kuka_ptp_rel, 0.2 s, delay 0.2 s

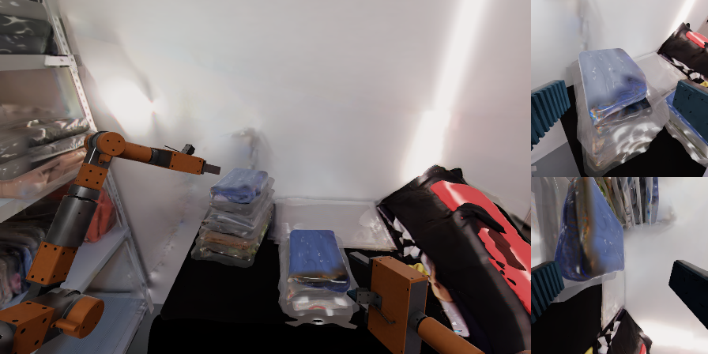R joints 105 -82 -89 -125 27 68 -93, 488 -212 162, 90 35 -28, 31 -2 95, 88. L joints -146 -90 105 -87 -37 80 4, 746 181 329, 64 -60 -47, -63 -77 13, 88. Torso joints 33. Base. Camera 49 -3 632, 90 0 -43, 0 -100 0

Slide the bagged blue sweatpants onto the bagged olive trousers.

R: PTP_REL {A1 0.47, A2 -0.15, A3 0.20, A4 -0.57, A5 0.00, A6 1.05, A7 0.21}
R: GRIP(88.0)
L: GRIP(87.6)
